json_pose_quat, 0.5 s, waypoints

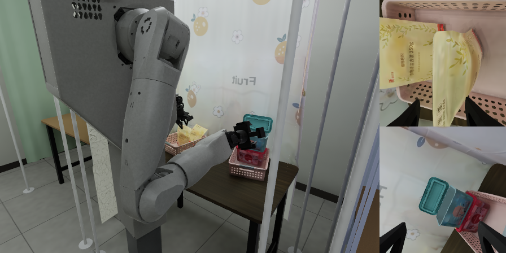R 492 -200 326, 99 8 -14, -9 -44 -89, 78. L 597 428 167, 30 1 -95, -95 -4 -30, 48. Base. Head 0 62. Camera -376 -756 723, 62 71 -34, 76 -66 0
{"right": {"position": [0.492, -0.200, 0.326], "rotation": [0.373, -0.655, 0.376, -0.539], "gripper": 0.078}, "left": {"position": [0.597, 0.428, 0.167], "rotation": [0.106, -0.713, 0.685, -0.107], "gripper": 0.048}, "base": [0.000, 0.000, 0.000], "head": [0.000, 1.079]}

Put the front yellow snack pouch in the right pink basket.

{"right": {"position": [0.491, -0.200, 0.325], "rotation": [0.372, -0.657, 0.378, -0.535]}, "left": {"position": [0.599, 0.426, 0.157], "rotation": [0.107, -0.713, 0.685, -0.106], "gripper": 0.016}}
